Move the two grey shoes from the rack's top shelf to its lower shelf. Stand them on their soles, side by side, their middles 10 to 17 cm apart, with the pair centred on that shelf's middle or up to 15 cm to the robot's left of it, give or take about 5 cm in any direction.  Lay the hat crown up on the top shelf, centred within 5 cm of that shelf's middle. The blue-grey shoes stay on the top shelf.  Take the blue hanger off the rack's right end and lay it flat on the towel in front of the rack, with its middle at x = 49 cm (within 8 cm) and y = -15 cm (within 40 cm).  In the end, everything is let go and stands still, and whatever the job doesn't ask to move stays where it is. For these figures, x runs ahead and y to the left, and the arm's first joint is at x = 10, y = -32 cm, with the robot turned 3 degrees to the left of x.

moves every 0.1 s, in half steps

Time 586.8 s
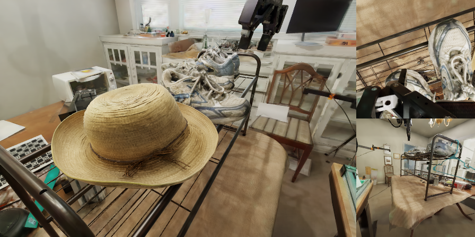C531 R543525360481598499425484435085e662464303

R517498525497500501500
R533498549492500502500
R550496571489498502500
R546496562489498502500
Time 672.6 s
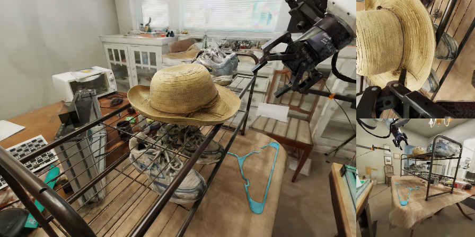C531 R551544355433573513572568487084e711496335

hold
hold
hold
hold
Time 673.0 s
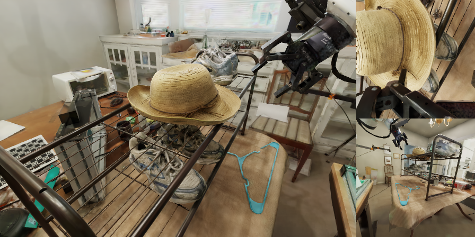C531 R551544355433573513572568487084e711496335

hold
hold
hold
hold
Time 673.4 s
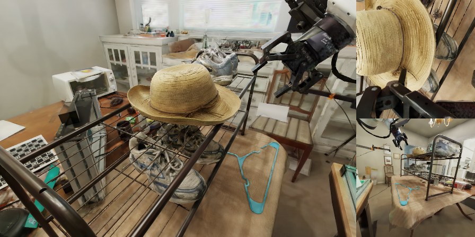C531 R551544355433573513572568487084e711496335

done
